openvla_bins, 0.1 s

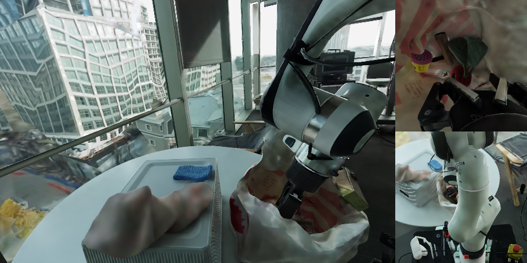R 202 218 492, -33 86 39, -52 18 -84, 88. Camera 475, -11 -94 -33

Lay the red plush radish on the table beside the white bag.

128 129 128 129 128 128 255
